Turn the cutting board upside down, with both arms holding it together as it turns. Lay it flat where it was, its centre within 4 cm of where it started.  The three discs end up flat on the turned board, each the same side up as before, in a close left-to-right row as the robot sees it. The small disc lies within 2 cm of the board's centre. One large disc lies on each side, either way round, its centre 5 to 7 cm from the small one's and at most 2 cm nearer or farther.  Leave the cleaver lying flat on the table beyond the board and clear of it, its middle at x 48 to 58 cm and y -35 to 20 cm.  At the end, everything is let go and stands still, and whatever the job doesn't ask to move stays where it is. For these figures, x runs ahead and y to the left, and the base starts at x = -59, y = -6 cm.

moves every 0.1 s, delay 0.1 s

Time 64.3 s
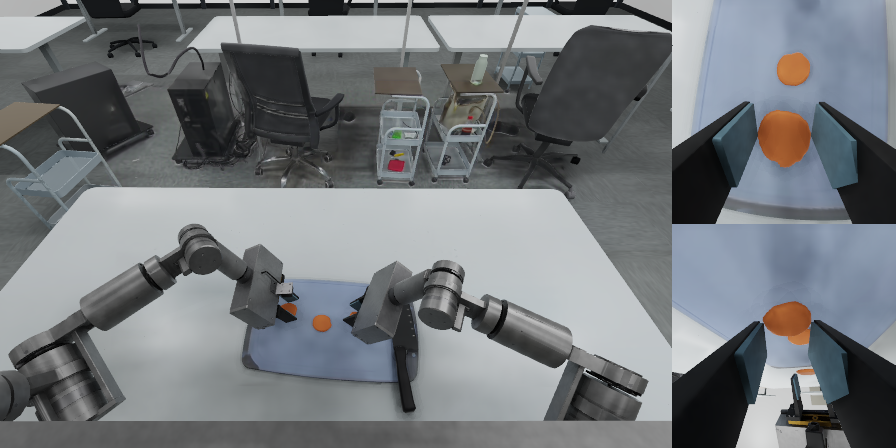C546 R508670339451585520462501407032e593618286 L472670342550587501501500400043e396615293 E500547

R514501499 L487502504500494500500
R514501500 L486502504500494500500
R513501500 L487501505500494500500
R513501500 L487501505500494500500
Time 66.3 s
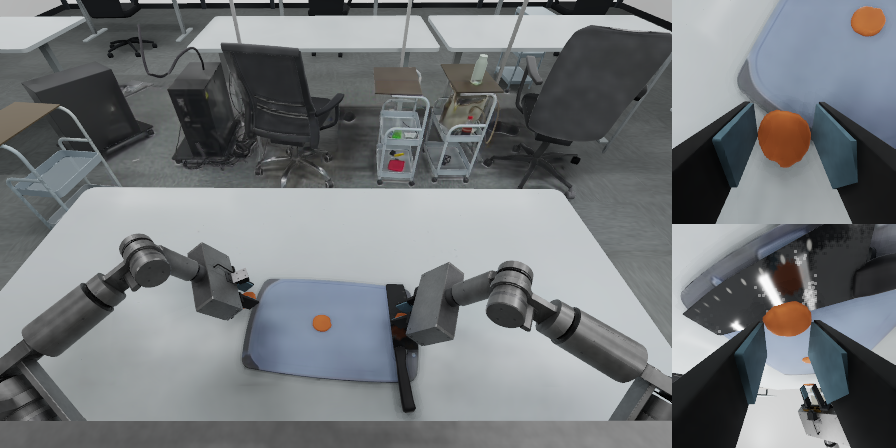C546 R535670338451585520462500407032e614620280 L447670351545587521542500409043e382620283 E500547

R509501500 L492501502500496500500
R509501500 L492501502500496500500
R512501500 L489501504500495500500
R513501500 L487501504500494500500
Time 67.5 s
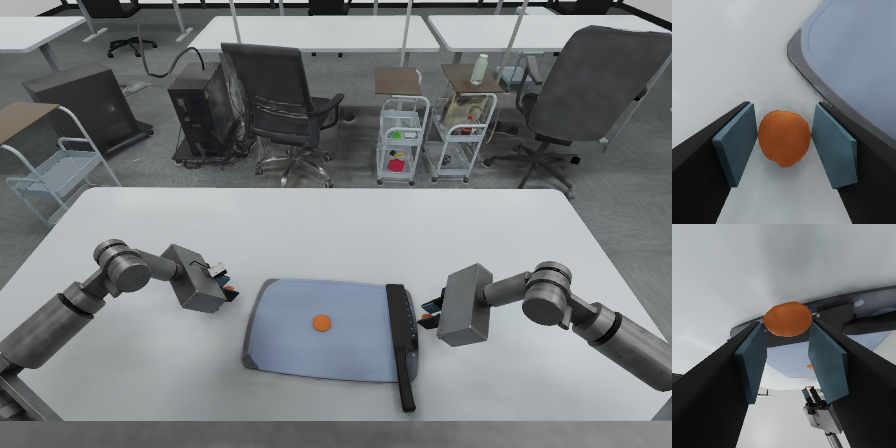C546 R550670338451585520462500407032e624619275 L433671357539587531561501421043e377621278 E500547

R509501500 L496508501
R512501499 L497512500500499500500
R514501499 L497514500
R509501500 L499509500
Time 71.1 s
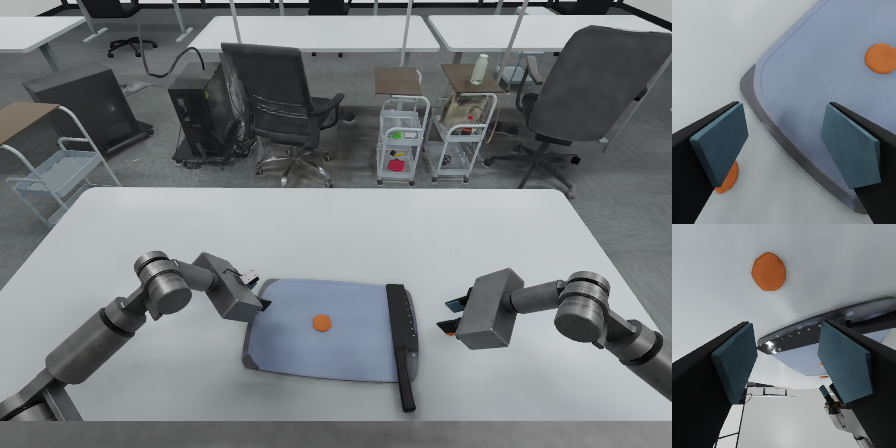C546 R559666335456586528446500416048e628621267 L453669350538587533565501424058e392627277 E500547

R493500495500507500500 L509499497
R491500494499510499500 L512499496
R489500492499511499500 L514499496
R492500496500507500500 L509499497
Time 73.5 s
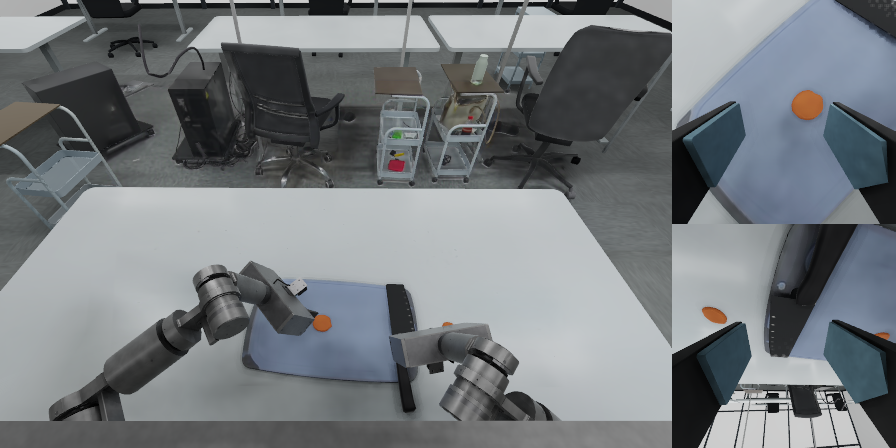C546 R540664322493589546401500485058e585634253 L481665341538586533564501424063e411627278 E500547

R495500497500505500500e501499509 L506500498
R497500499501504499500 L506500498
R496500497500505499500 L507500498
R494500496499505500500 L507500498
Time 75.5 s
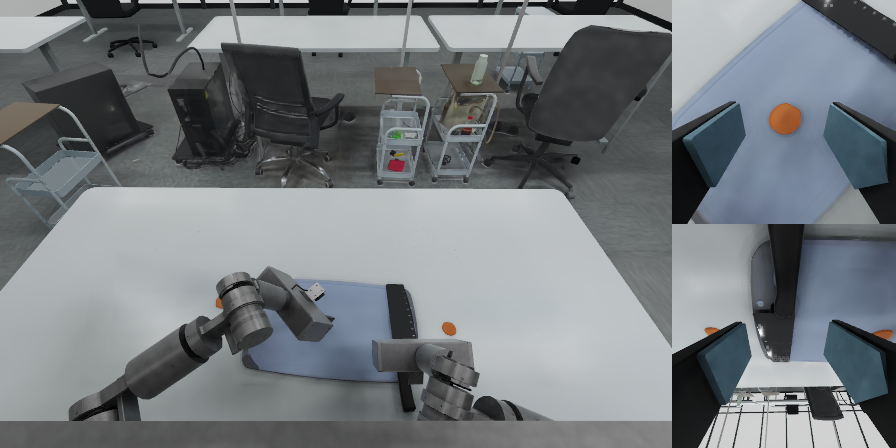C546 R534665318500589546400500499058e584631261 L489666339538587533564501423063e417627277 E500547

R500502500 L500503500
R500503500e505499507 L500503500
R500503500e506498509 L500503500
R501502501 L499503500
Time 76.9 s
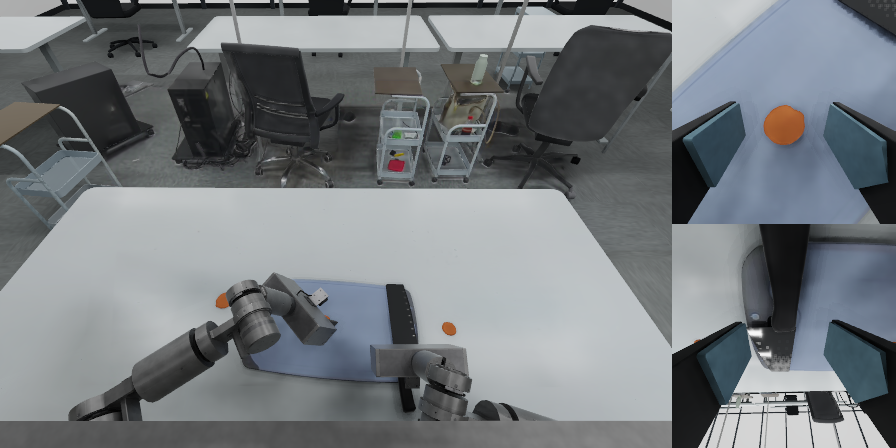C546 R534673318499589546400500499058e588632261 L491674340538587533564501423063e417627276 E500547

R501513499 L502512502
R501508500 L501508501
R500505500 L501505501
R500506500 L500506500
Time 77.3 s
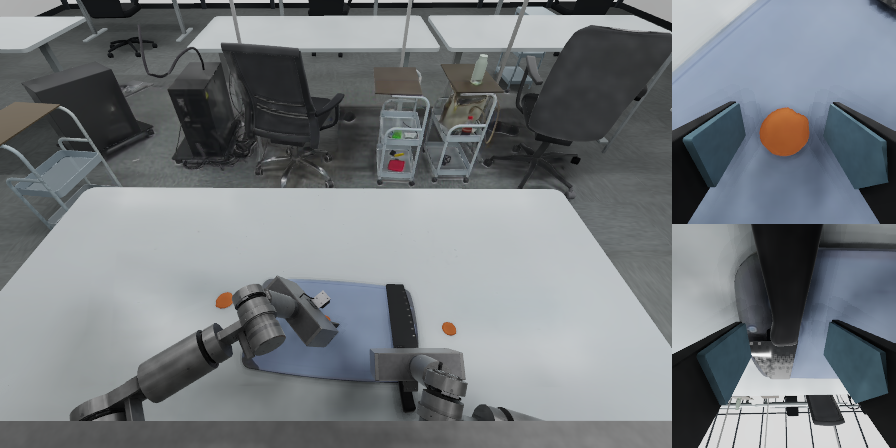C546 R534676318499589546400500499058e589632260 L492677341538587533564501423063e418627276 E500547

R500508499 L500507500
R500505499500501500495 L500505500500500500495
R501502500500501500495 L500502500500500500495
R500501500500500500491e502499504 L499501500500500500491
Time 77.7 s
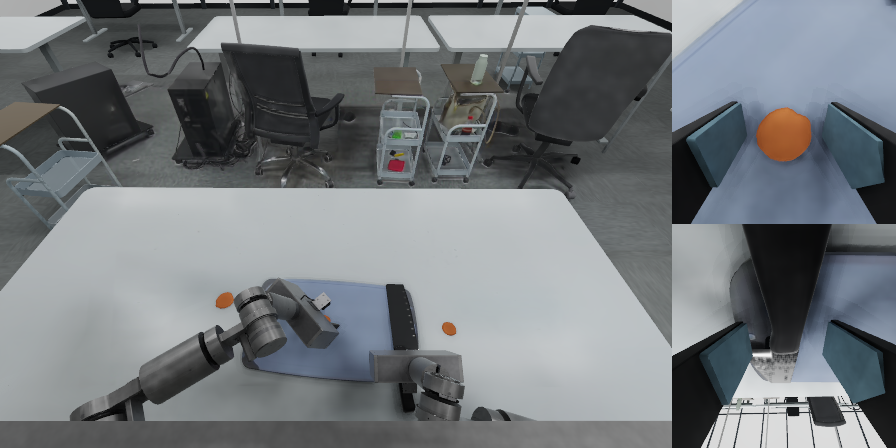C546 R534678318500589546400500500056e589632260 L492679341538587533564501423060e418628275 E500547

R500501500500500500491 L499501500500500500491
R500501501500500500491 L500501500500500500491
R500501500500500500491 L500500500500500500491
R500501500500500500491 L500500500500500500491
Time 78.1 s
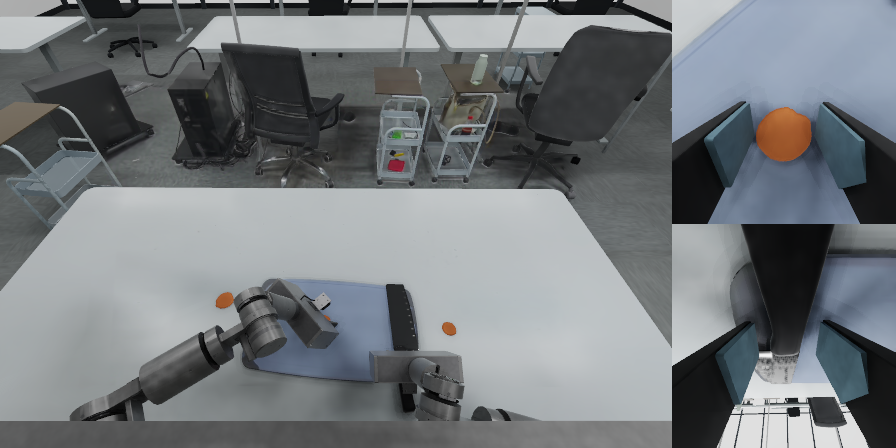C546 R534679318500589546400500500044e589632261 L492679341538587533564501424047e418628275 E500547

R500501500500500500491 L500501500500500500491
R500500500500500500491 L500501500500500500491
R500501500500500500491 L500500500500500500491
R500501500500500500491 L500500500500500500495
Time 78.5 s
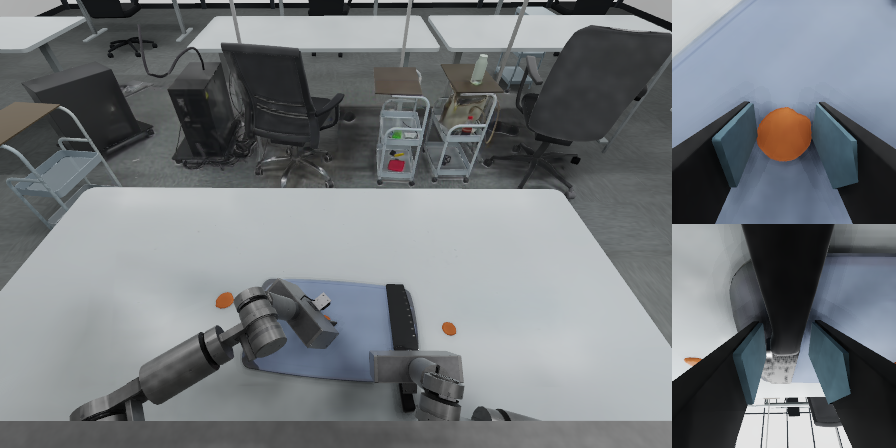C546 R534679318500589546400500500031e589632261 L492679341538587533564501424043e418628275 E500547

R500500500500500500491 L500501500500500500495
R500500500500500500491 L500501500500500500495
R500501500500500500491 L500500500500500500505
R500501500500500500495
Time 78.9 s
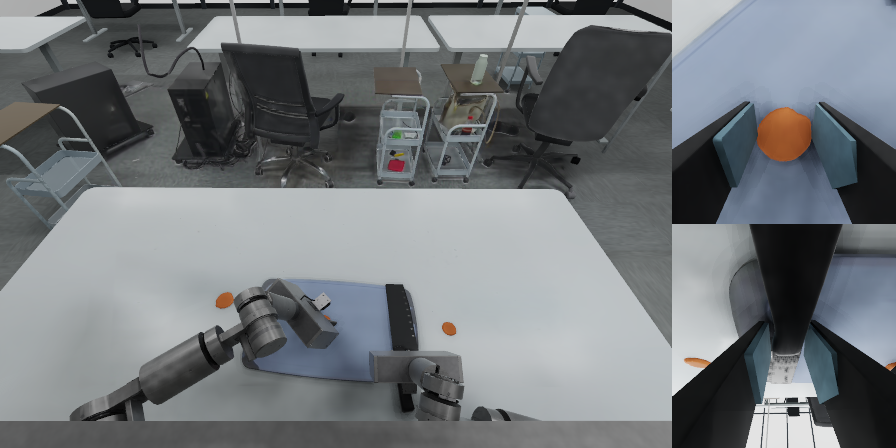C546 R534679318500589546400500500026e589632261 L492679341538587533564501424043e418628275 E500547

R500500500500500500495
R500496500500500500495 L500497500
R500492500500500500505 L500492500
R500490500 L500490500
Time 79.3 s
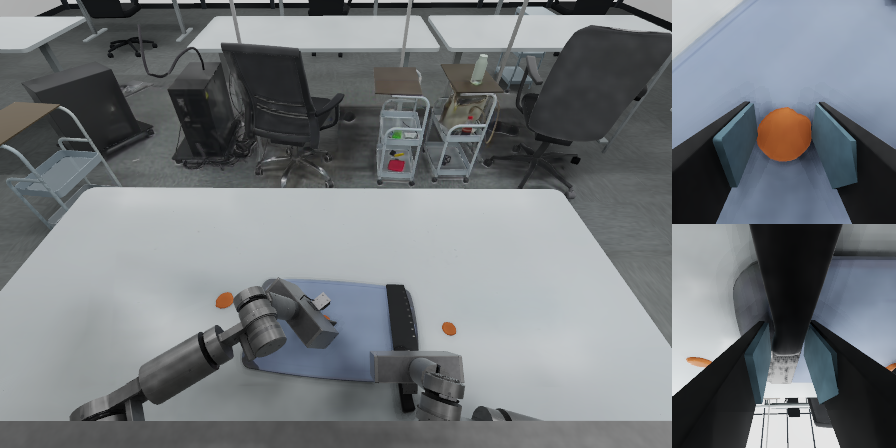C546 R534678318500589546400500500026e589632261 L492678341538587533564501424043e418628275 E500547

R500490500 L500490500
R499490500 L501490501
R499490500 L501490501
R500491501 L500490500
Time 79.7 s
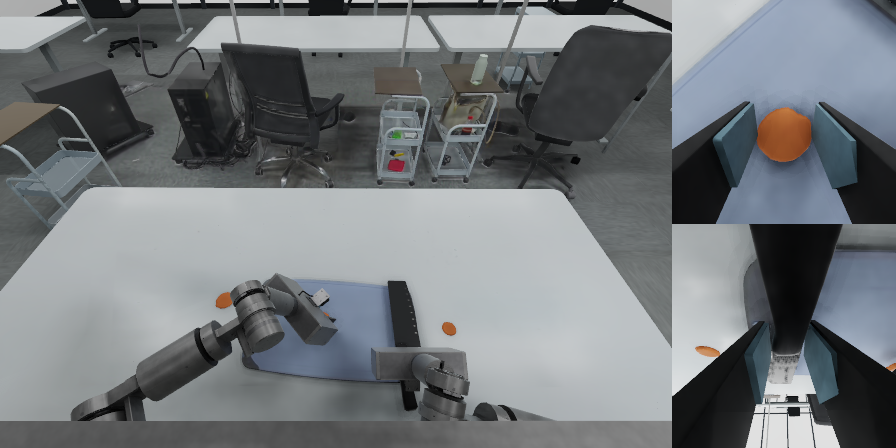C546 R534673318500589546400500500026e588631262 L491674341538587533564501424043e418627276 E500547

R500491501 L500491500
R500495500 L501495500e497498505
Le497499504
hold
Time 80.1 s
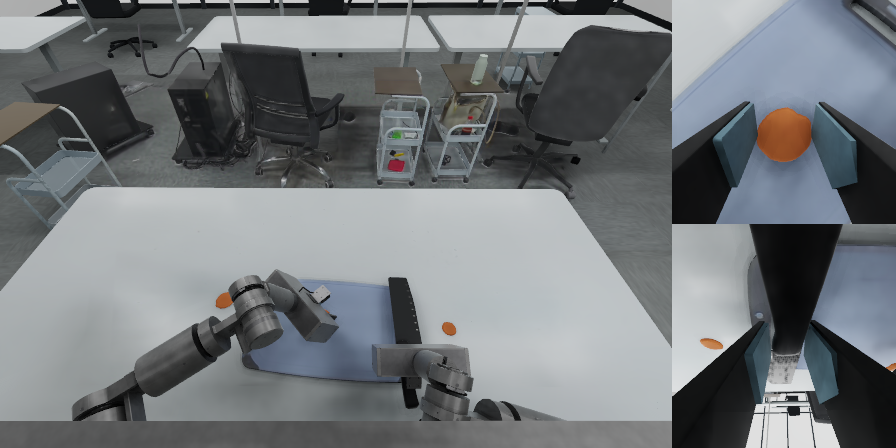C546 R534670318500589546400500500026e588631263 L492671340538587532565501424043e418626278 E500547

hold
hold
R502501506 L493501500500501500500
R505501511500499500500 L488501500
R507500512500498500500 L486501500500502500500
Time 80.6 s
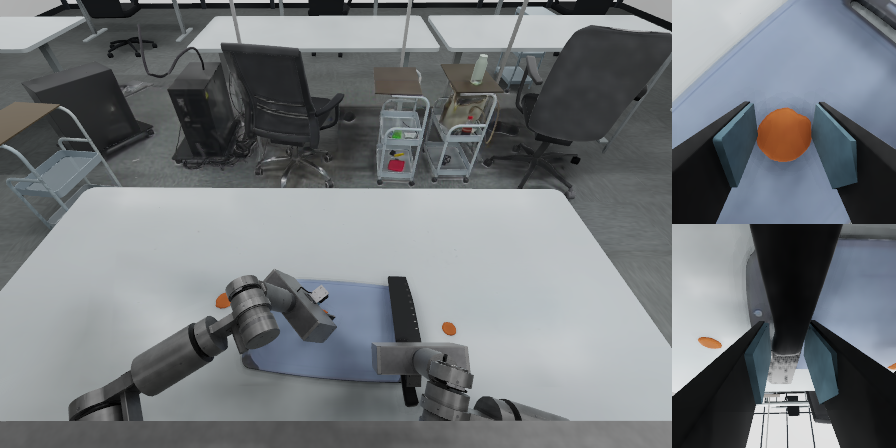C546 R535670320499589546400500499026e588631264 L490670341538587532564501423043e416626278 E500547

R507500512 L486501500500503500500
R507500513 L486501500
R506500513500499499500 L486501499500502500500
R506501513 L486501500
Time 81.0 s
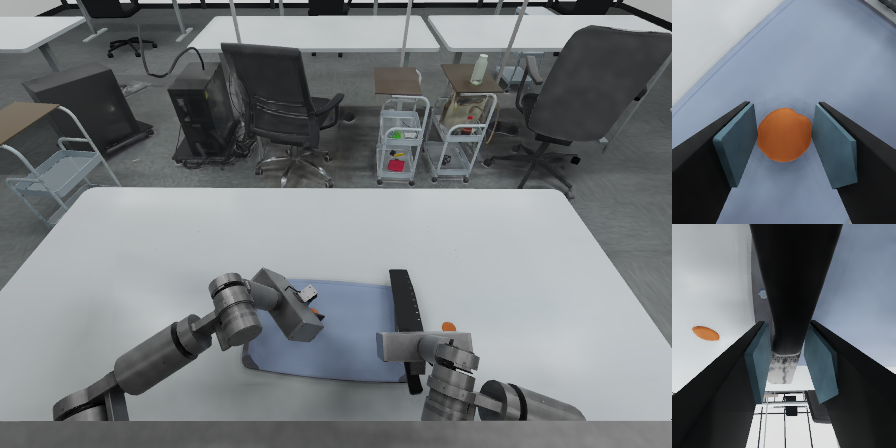C546 R537670324499589545400500498026e591630267 L484670341539586531561501421043e411627278 E500547

R506501511500499500500 L487501500500502500500
R507500511 L487501499
R507500512500499500500 L486501500500502500500
R506500513500498500500 L486501500500503500500
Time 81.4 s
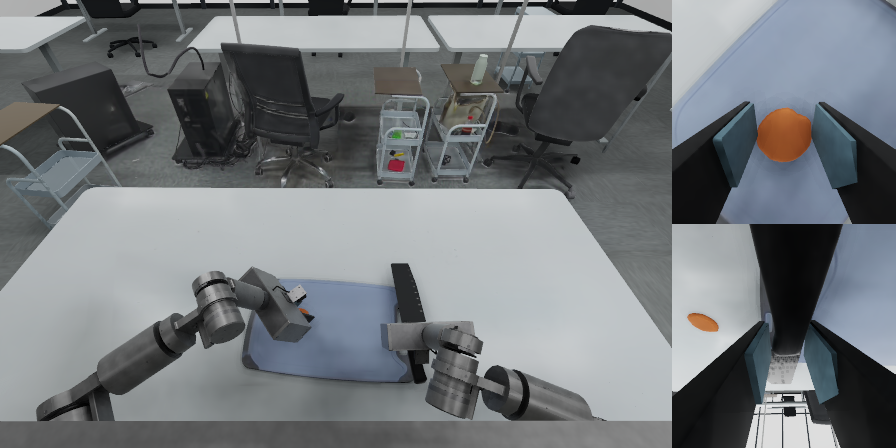C546 R539670329498589545400500496026e593629270 L479670340540586530559500419043e405628278 E500547

R506500513 L486501500e494503495
R507500512 L486501500500502501500e495504494
R507500512500499500500 L487501499
R507500513 L487501500500502500500
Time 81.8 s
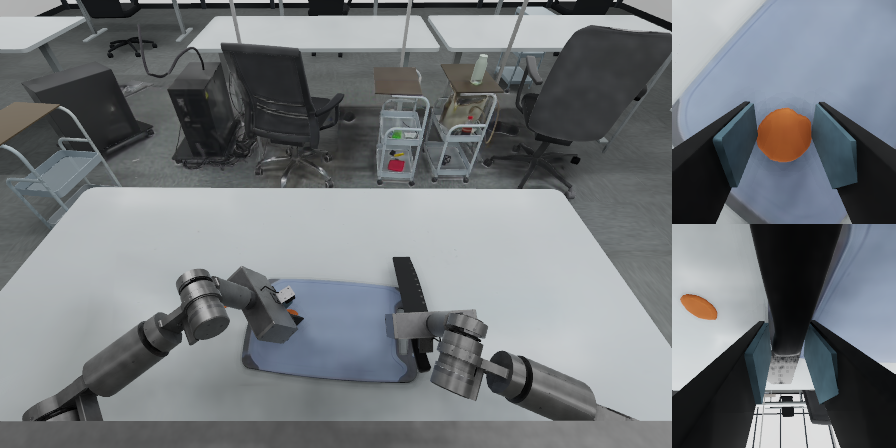C546 R542670335497589545400500493026e596627273 L472670340541587528556501417043e401628276 E500547

R506500512501499500500 L487501500
R506501511500498500500 L486501500500502500500
R507501512 L486501499500503500500
R507500513e502499502 L486501500
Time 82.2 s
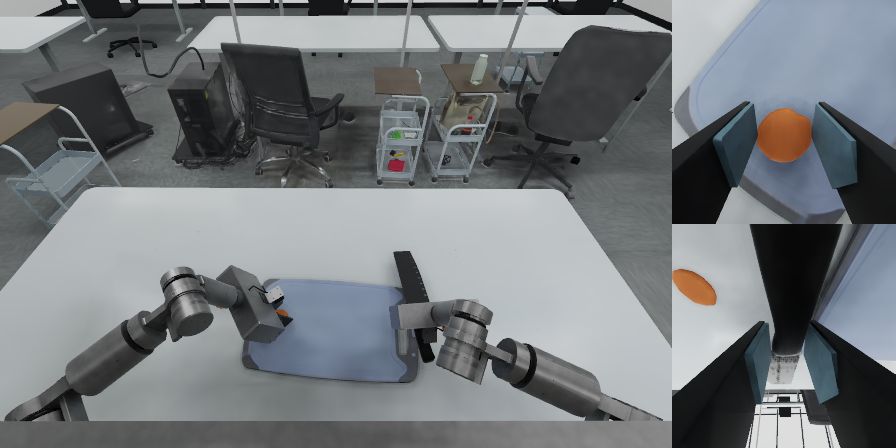C546 R545670339496589545400500491026e598626275 L467671340542587527553500415043e396628276 E500547

R506500512501499500500e502500501 L486501500500502500500
R506501512 L486501500
R507500513500499500500 L486501500500502500500
R507500512500498500500 L486501499500503500500
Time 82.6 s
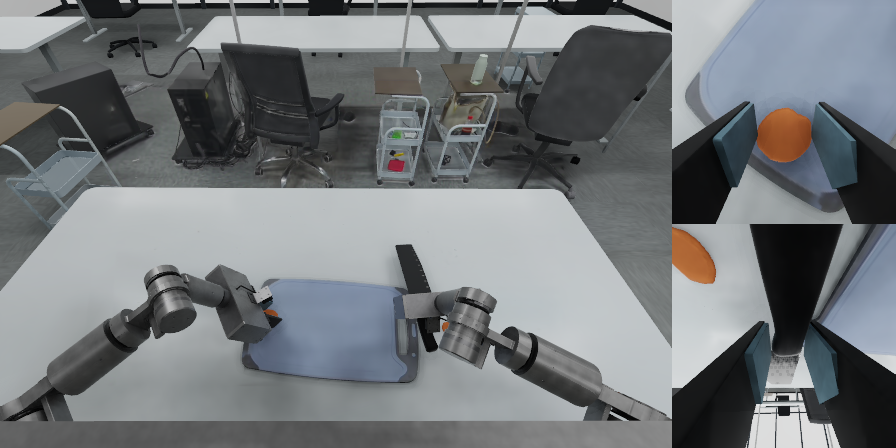C546 R548670346495589545401500490026e599625277 L460671340543587525550500414043e390627276 E500547

R506500512 L486500500
R507500512 L487500500500502500500
R507500512500499500500 L487501500
R507501512 L486501500500502500500
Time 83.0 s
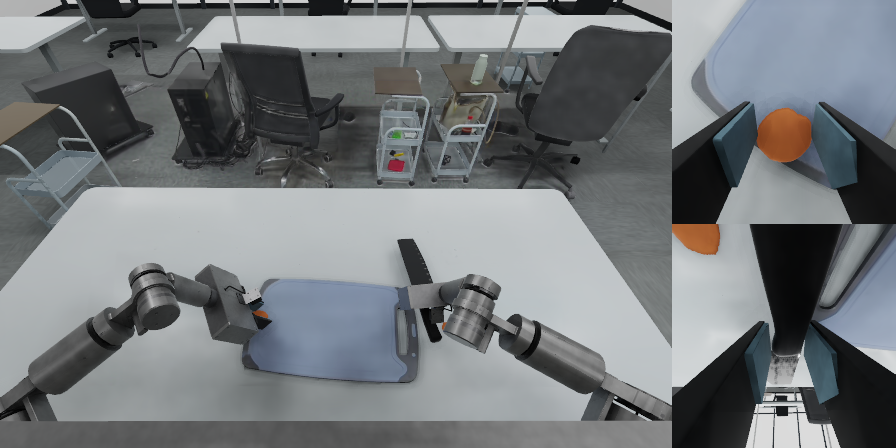C546 R550670351494589545401500488026e601623279 L454671339544587524548500412043e384626275 E500547

R507501513500499500500 L486501500500503500500
R506500512 L485501500
R507500512500499499500 L485501500500502501500
R507500513 L486501500
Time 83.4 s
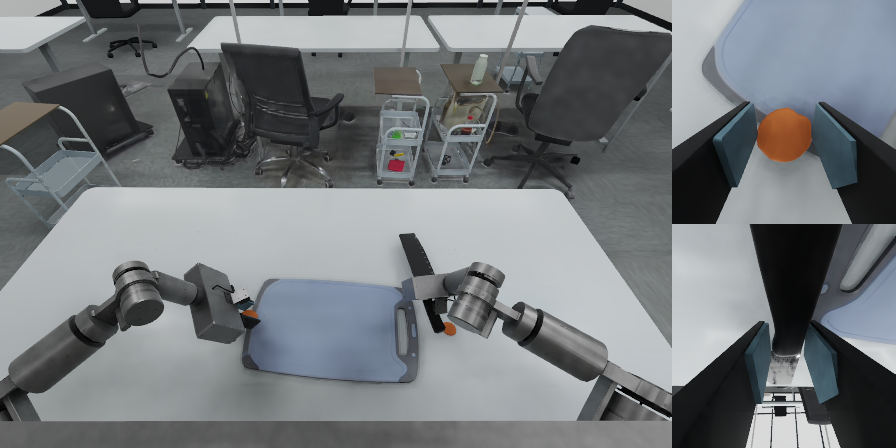C546 R553670355494589545401500486026e603621282 L449671339544587522545500411043e380625275 E500547

R506500512500499500500e499499502 L487501500500502500500
R506500511e499500502 L487501499
R506500512500499500500 L486501500500502500500
R506500513500498500500 L486501500500503500500
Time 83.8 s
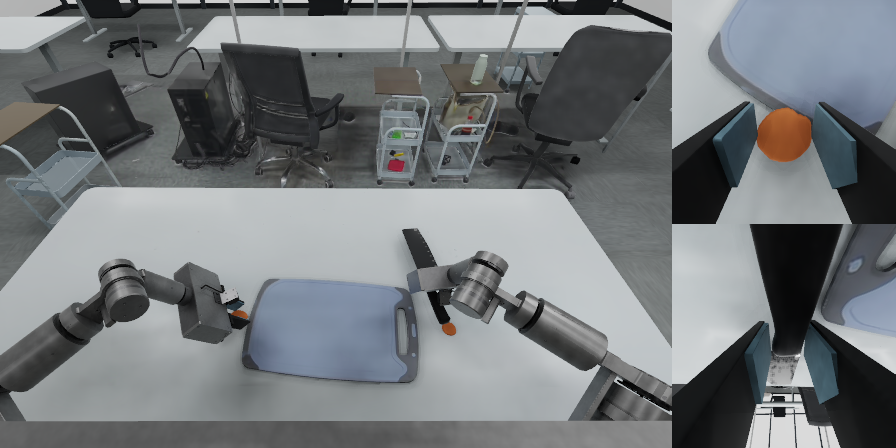C546 R556670360494589545401501485026e603620284 L443671339545587521542500409043e375623274 E500547

R507500513 L486500500
R507500512 L486501500501502500500
R506500512500499500500 L486501499
R507500512 L486501499500502500500
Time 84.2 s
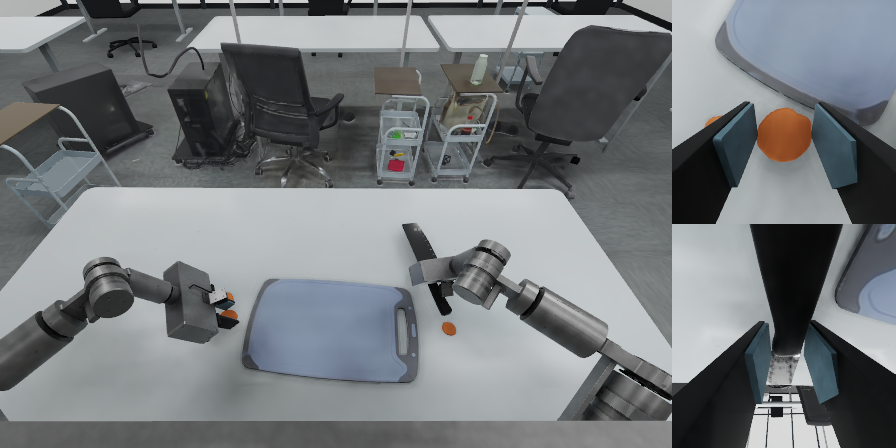C546 R558670366492589544401500483026e604618286 L437671339546587520539500408043e370621273 E500547

R507500512500499500500 L487501500
R505500511 L488502501500502501500
R505500510501499500500 L489504500
R505500509 L490504500500501500500
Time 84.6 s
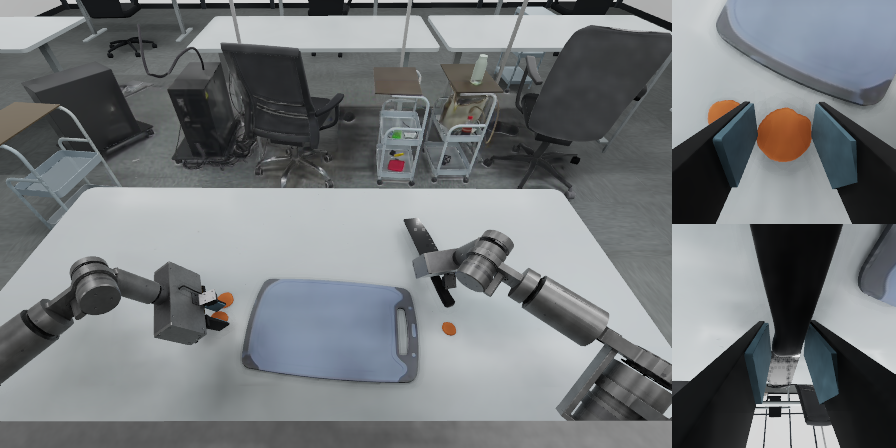C546 R560670371491589545402500481026e604615289 L432672339546587518536500407043e366619272 E500547

R505500508500499500500 L491504499
R503500506 L494502499500501500500
R503500506 L497504500
R503501506 L498507500
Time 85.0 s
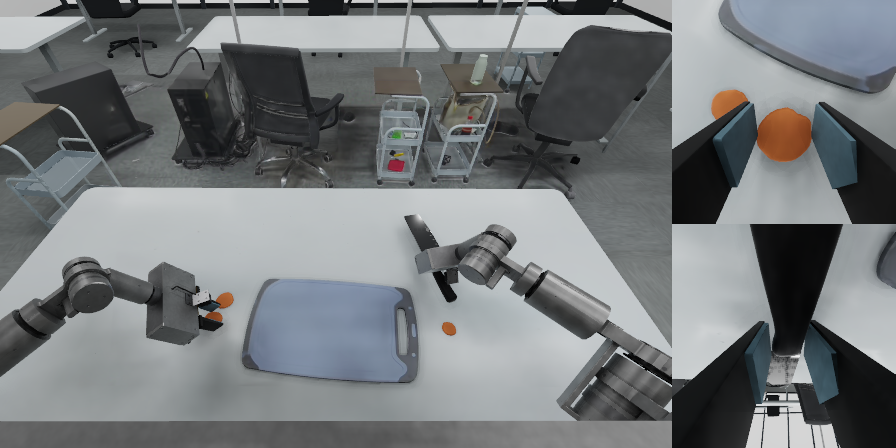C546 R562670374491589545402500480026e605614290 L429673339546587518535500406043e364618272 E500547

R504501506 L499507499
R503500506500499500500 L499507499
R502500505 L499506500
R502500505 L499505500
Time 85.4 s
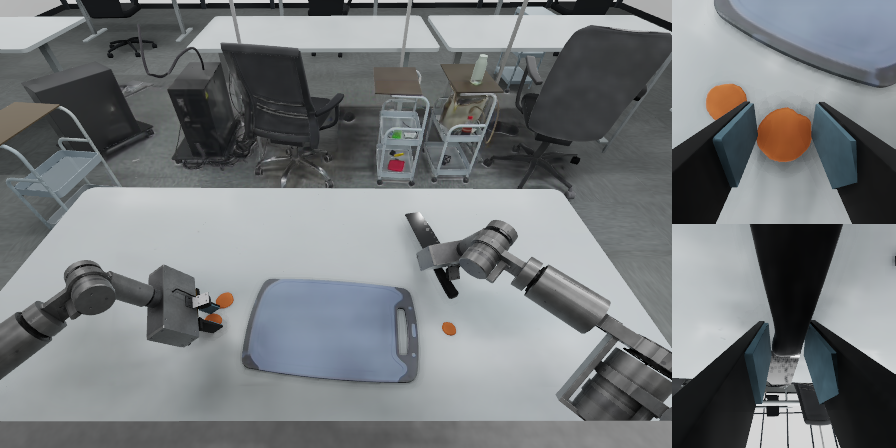C546 R563670376491589544402500479026e605613291 L428676339546587518535500406043e364619271 E500547

R502500504 L499504500
R502500504 L499504500
R502500502 L500503500
R502500502 L500503499
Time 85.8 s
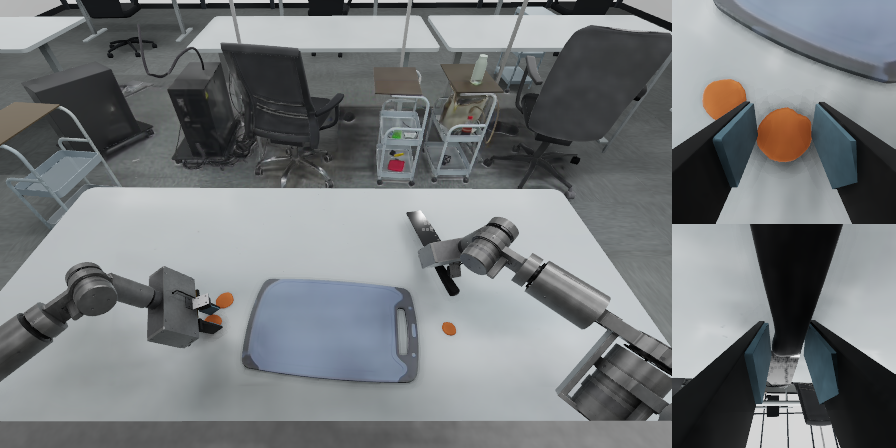C546 R565670378491589544402500479026e605612292 L428677339546587518535500406043e364619271 E500547

R501501503500499500500 L500503499
R501501503 L500503500
R501500502e496502500 L500503500
R501500502e496502500 L500503500
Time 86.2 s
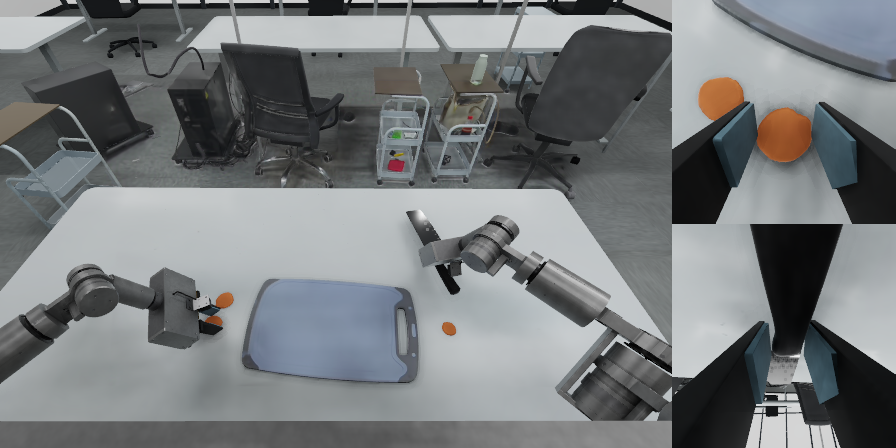C546 R565670379491589545402500478026e605612293 L428678339546587518535500406043e364619270 E500547

R500501502 L501503500
R501501502 L501503500
R501501502 L500502499
R501500502 L500502499
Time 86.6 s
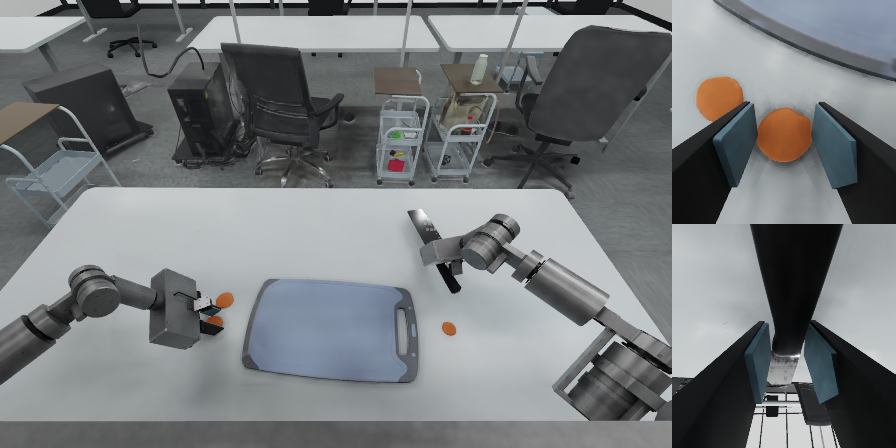C546 R566670379491589544402500478026e604612293 L428679339546587518535500406043e364619270 E500547

R501500502 L500502500
R501500502 L500502500
R501500502 L500502500
R501500502 L500503500
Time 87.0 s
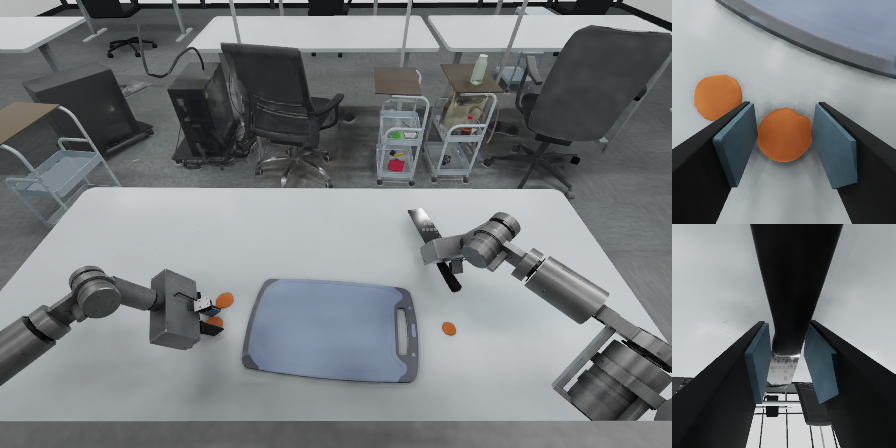C546 R566670380490589544402500478026e604611293 L428679339546587518535500406043e364620270 E500547

R501500502500499500500 L500502500
hold
hold
hold
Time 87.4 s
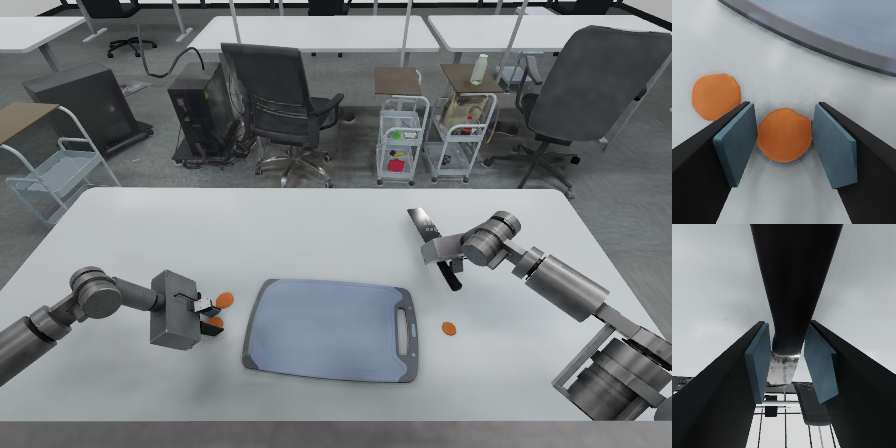C546 R566670381490589544403500477026e604611294 L428680339546587518535500406043e365620270 E500547

hold
R502501505 L500501500500501500516
R505501510 L500501500500501500516
R506500512500498500500 L500501500500500500507
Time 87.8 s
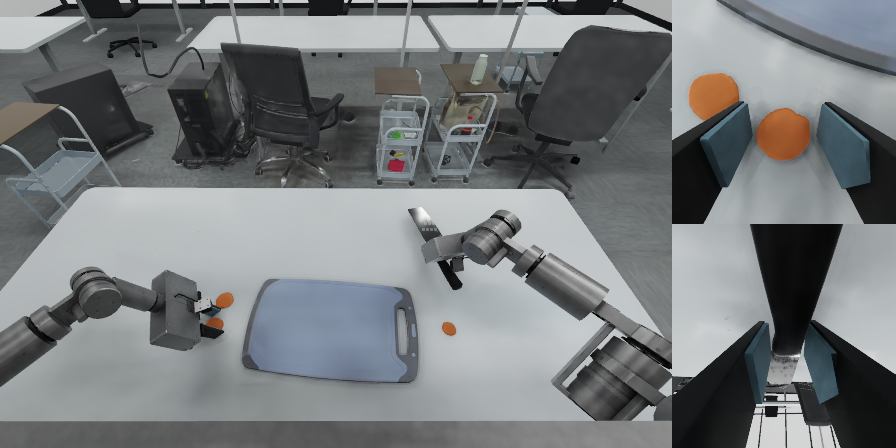C546 R567670382490589544403500478026e604610294 L428680339546587517535500406055e365620270 E500547

R506500512
R506502511 L500494500
R505505511500499500500 L500488500
R504505509 L500489500
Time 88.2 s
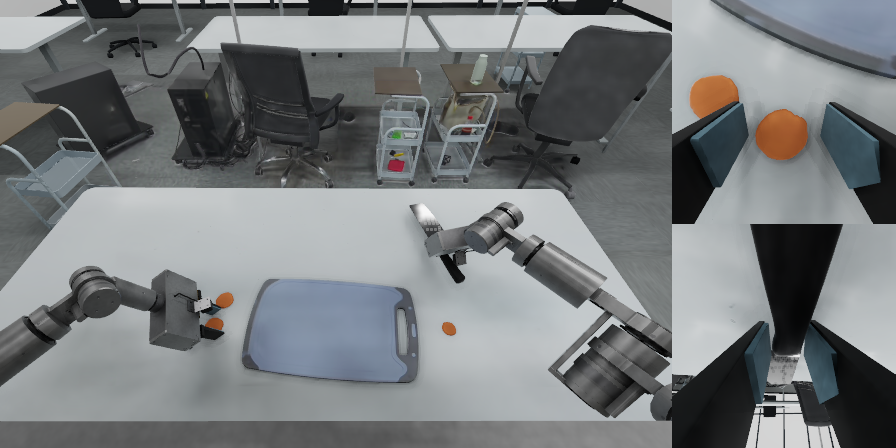C546 R570671388489589544403500475026e603607297 L428678338547587517534500406058e364619270 E500547

R503505507 L500491500
R503507505 L500492500500501500500
R502509503 L501492500500502500500
R500509502 L501492501501502500500
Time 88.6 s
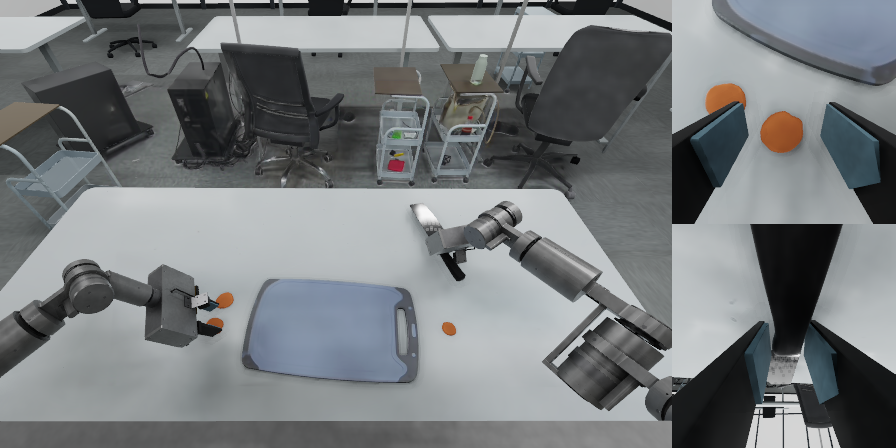C546 R571673390489589544403500475026e601606299 L428674338547587517534500406058e363618272 E500547

R500511500 L502493500502506501500
R500512500 L504494498503511502500
R500512500 L506495499504514503500
R501511499 L506497499504516503500
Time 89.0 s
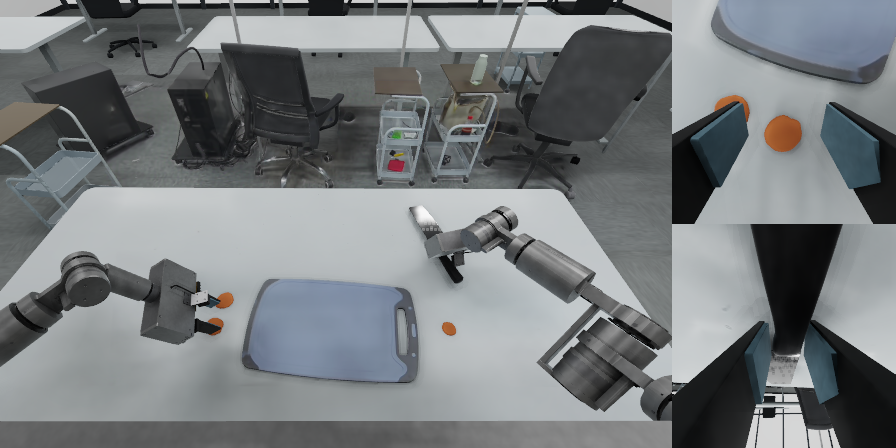C546 R571678391489589544403500475026e599606299 L430670338547587514519505402058e363615275 E500547

R500506499500499500525 L506498498504517503505
R500502500500499500525 L506498498505517503505
R500500500500500500513 L507497498505517503500
L507497498504517503500
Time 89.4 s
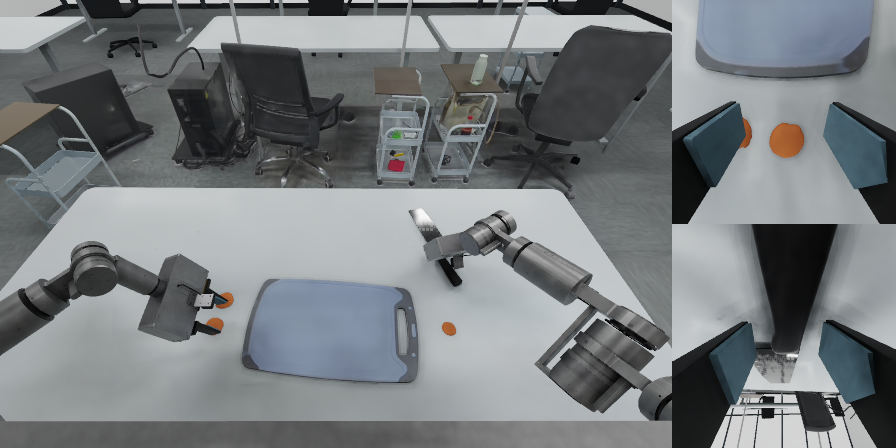C546 R571679391489589544403500474050e598606298 L432669337546589508496511401063e363613280 E500547

R500496500 L507497499505516503500
R500491500 L506498499505517503500
R500488501 L506498498504517503500
R501488501 L507497498504517503500
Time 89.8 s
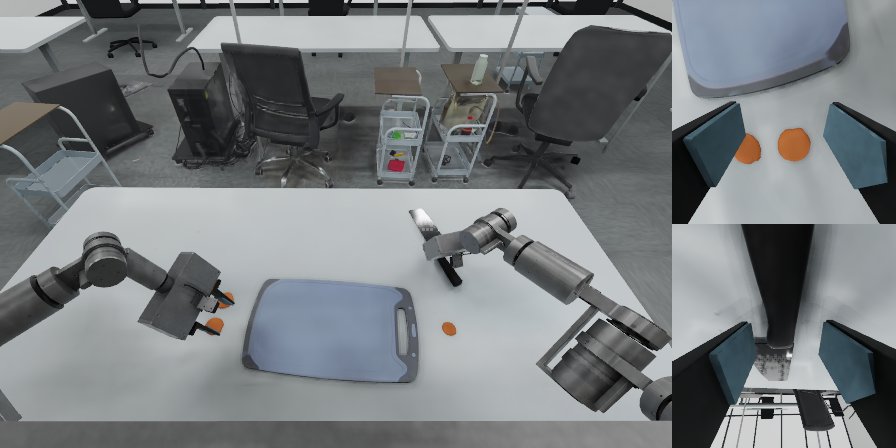C546 R570677390488589544403500474050e599606298 L435668336543590503470517406063e365610285 E500547

R501488501e501502499 L507497498505517503506
R500488500e500503499 L507497499505516503506
R499489499 L506498499504517503500
R500489500501499499500 L506498498504517503500
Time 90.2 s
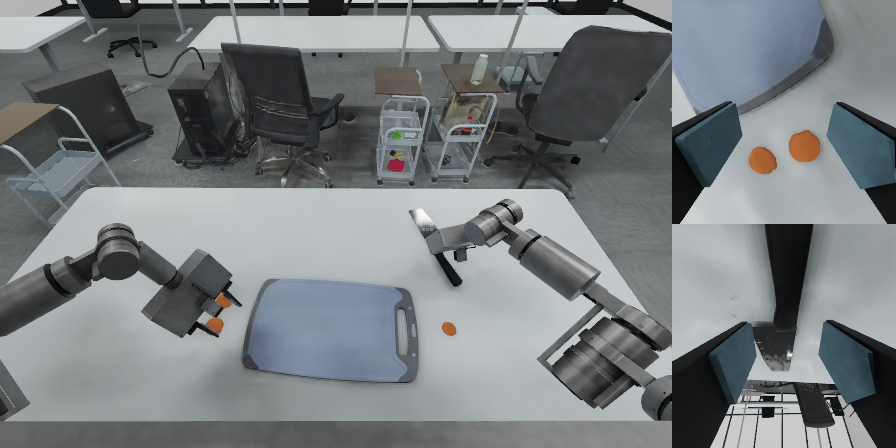C546 R571671390489589544403500474050e600606298 L437667335538592498446521419068e368607290 E500547

R499490498501496498500 L507497498505516503500
R497491496501493497500 L507497498505517503500
R497494494501489495505 L507498498504517503505e514504505
R496497491502486493506 L507498499504517503505e516507504
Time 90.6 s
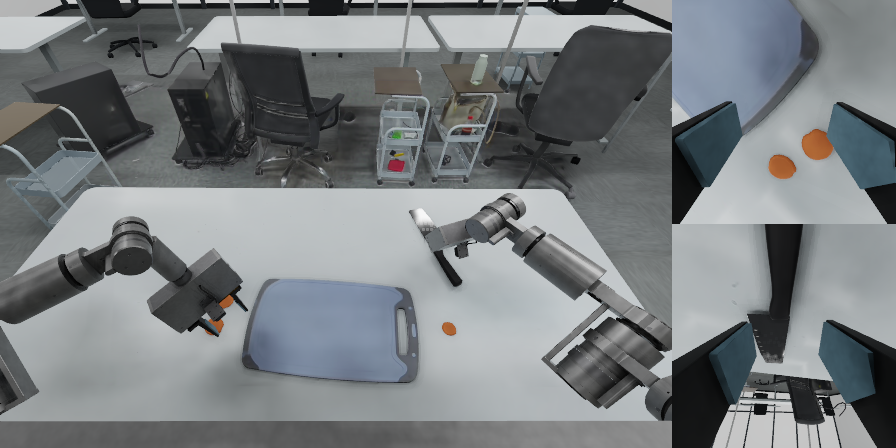C546 R570667389488589544406505466052e602606298 L440666334532595495425523438070e371605294 E500547

R495498490502485492506 L508498498504517502500
R494497490502485492500 L507497498505517502500
R495497490502485493505 L507497498505517503500
R495498490502485493500 L506498498504517503500e517506502
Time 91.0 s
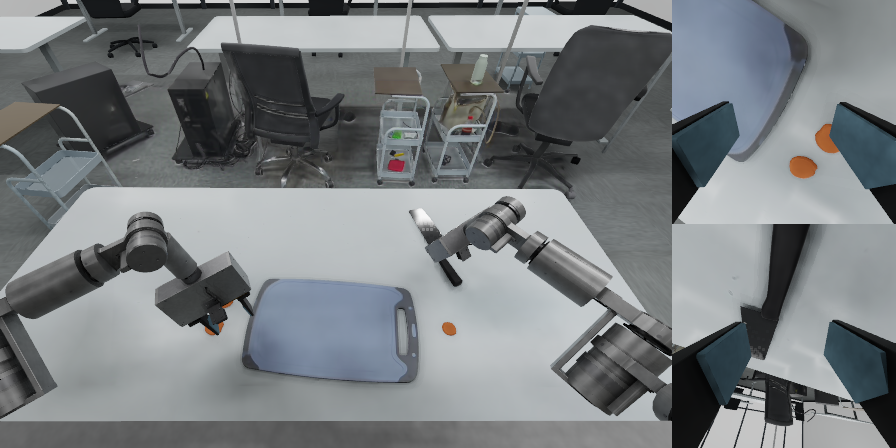C546 R567665384488589544420518443061e605607297 L443665333526596494409522464073e377605297 E500547

R495498490502485492505 L506498499504517503505e518510500
R494497490502484492500 L509498497504516502505
R495497491502485493506e501505496 L507498498504516502500
R496498491502487493500e500506495 L505498498504515503500
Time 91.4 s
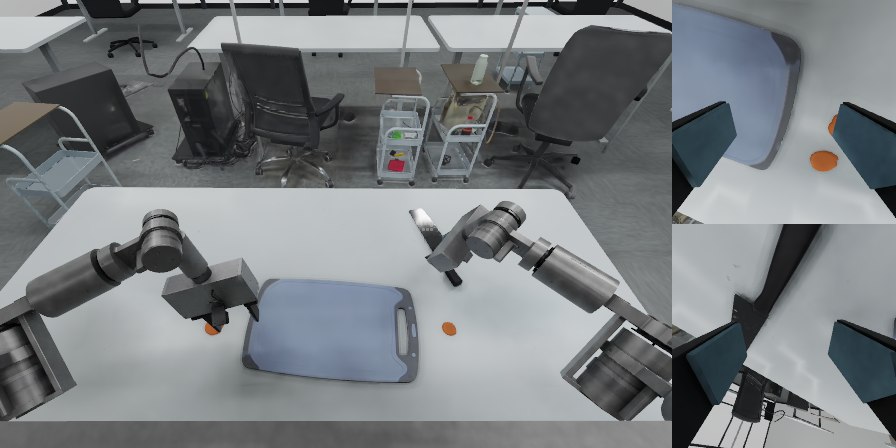C546 R565664380489589544438529427068e607608296 L446664332521598494403520490078e383607298 E500547

R495499494501491496500 L504498499503510502500e515510497
R497499495501492496500 L504499499503509502500e516514494
R497498494502490495500 L506500497502510501500
R496498494501490496500 L505500498502510501500
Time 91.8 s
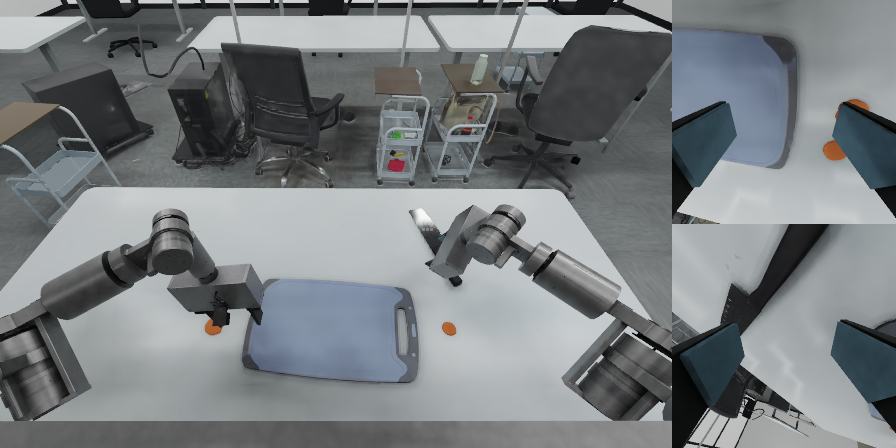C546 R563662377488589545452534419070e607609295 L448663331517599495402517506078e388608298 E500547

R498500496500495497500 L503500500502506501500
R499500497501495497507 L502500500501505501500e512510495
R498499495501493497507 L502500499501505501500e514512493
R498499495501493497500 L505500497501505500500
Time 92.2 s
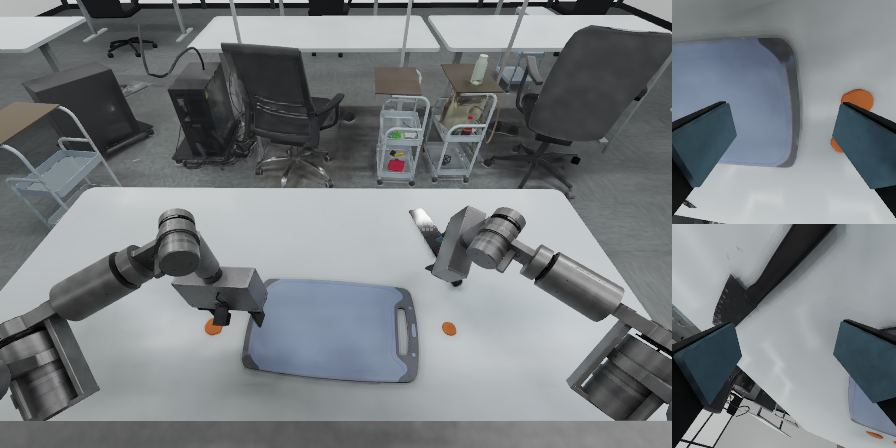C546 R562662376488589544461537416075e608609294 L449662332514599497402514515078e390609298 E500547

R498499496501494497500 L503500499501505501500
R498499497501495497500 L502501500501503501500
R498500497501496498500 L502502499e509508495
R498500497500496498500 L502502499e510510493
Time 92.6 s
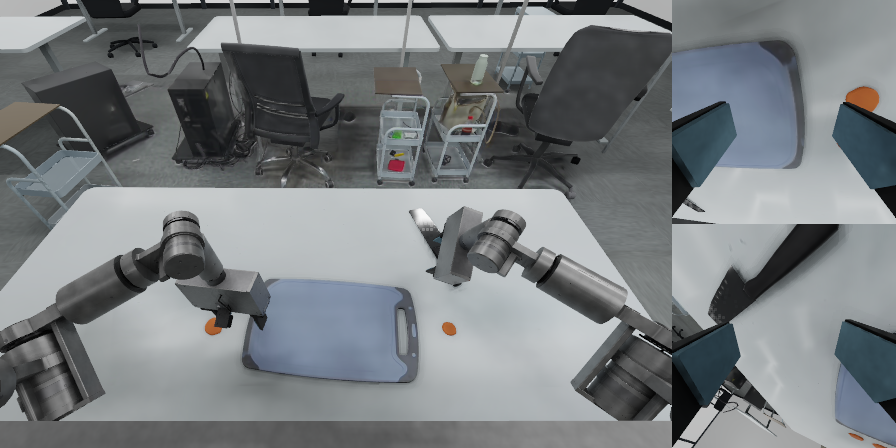C546 R561661374488589545470540413076e609609294 L449662331513599497403513520078e393610297 E500547

R499500497500495498500 L503502498
R499500497501496498500 L503502499
R500500498501497498500 L502502499
R499500498500497498500 L502502499
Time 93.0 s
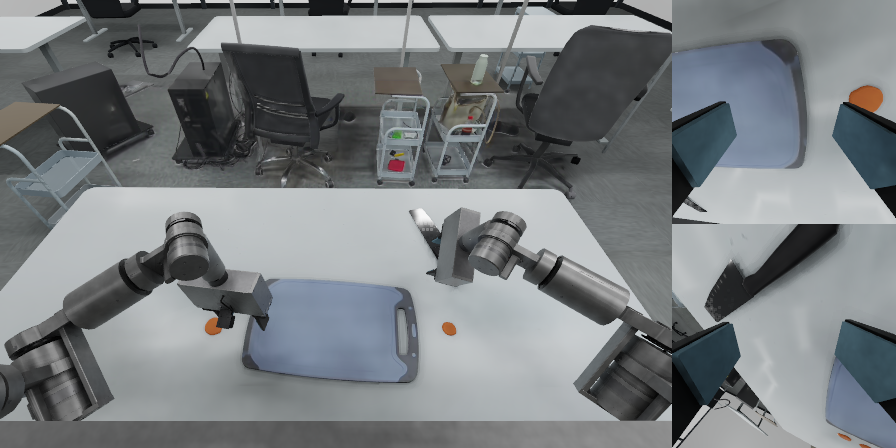C546 R560661373488589545477541412076e610608294 L451662331513599498403513521078e395613296 E500547

R499499498500497498500 L502502499500501500500e508507495
R499499498501497499500 L502502499e509507494
L502502499
R500500499500498499506 L500502500
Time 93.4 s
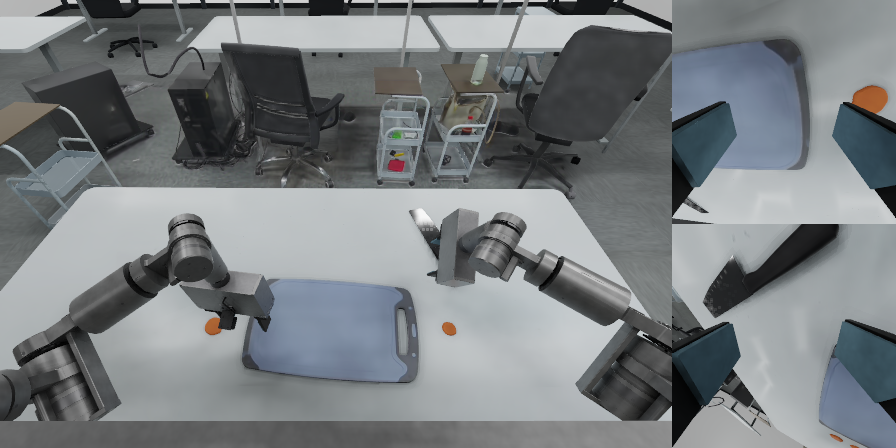C546 R560661372488589545481542411076e611608294 L451663331513599498403513522078e398614294 E500547

R499500499500498499506 L500503500
R499500499500498499500 L500503500
R499500499500498499500 L500503500
R499500499500498499500 L500503500
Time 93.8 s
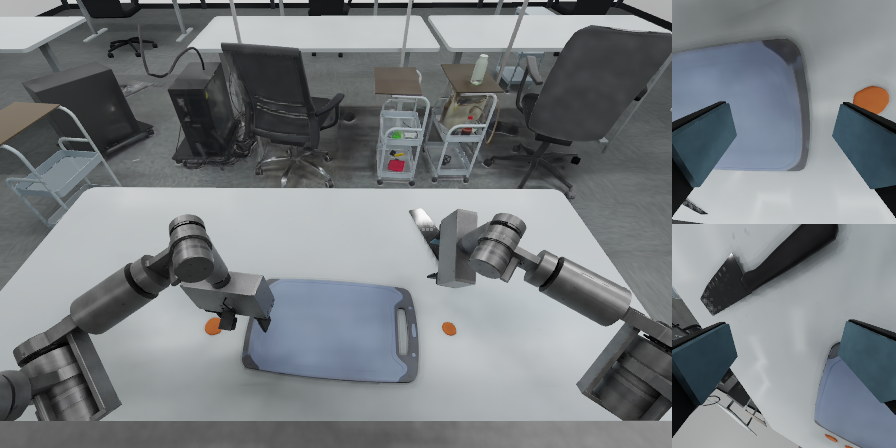C546 R560661372488589544485542411082e611608294 L451664331513599498403513521078e398615294 E500547

R500500498501498499500 L500503500e505505496
R500500498501498499500 L500503500e506506495
L501502499
hold
